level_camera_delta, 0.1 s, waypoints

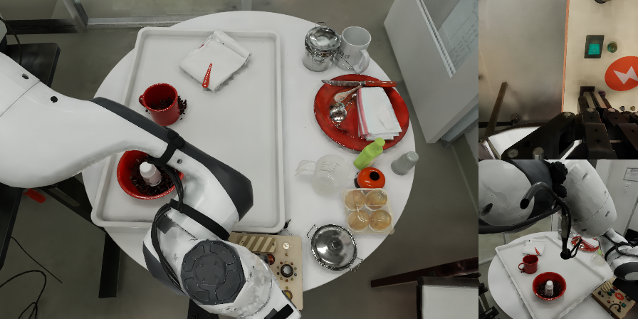R 56 694 51, 26 97 0, 5 -1 100, 0. Camera 741, -1 89 45, 100 1 0

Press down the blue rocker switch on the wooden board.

R503502498498501500500
